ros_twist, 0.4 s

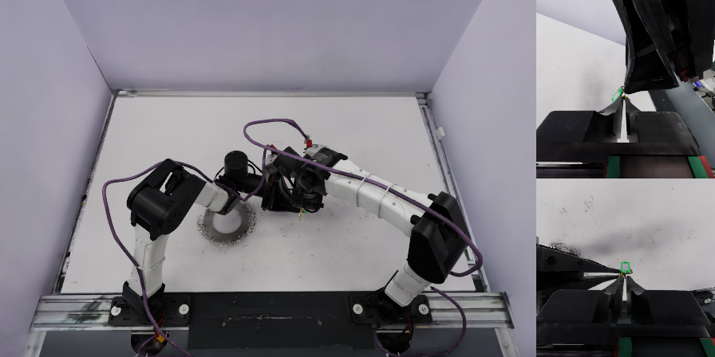R 245 -92 129, 40 -9 -91, -21 -98 0, 3. L 248 -70 107, -26 -97 -4, -87 21 44, 3. Camera -172 9 946, 52 0 -86, -1 -100 0

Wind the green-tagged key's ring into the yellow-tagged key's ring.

right_twist: {linear: {x: 0.001, y: 0.000, z: 0.001}, angular: {x: 0.06, y: 0.11, z: 0.02}}
right_gripper: {position: 0.000}
left_twist: {linear: {x: 0.000, y: 0.000, z: 0.012}, angular: {x: -0.05, y: -0.33, z: -0.03}}
left_gripper: {position: 0.000}
